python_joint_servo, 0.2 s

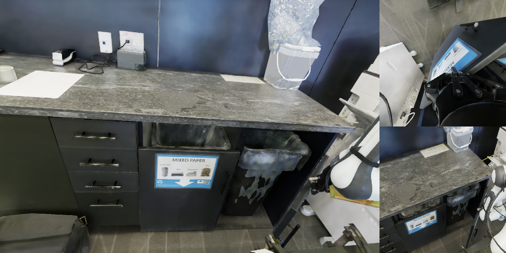R joints -26 44 -5 -140 -22 202 7, 435 -207 -200, 26 -6 -96, 26 97 1, 0. Camera 11 394 344, 83 -14 -54, -9 -99 12
arm.servo_j([-0.458, 0.769, -0.091, -2.442, -0.378, 3.517, 0.118])
arm.gripper.move(0.000)

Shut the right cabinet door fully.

arm.servo_j([-0.332, 0.814, -0.102, -2.367, -0.264, 3.552, 0.158])
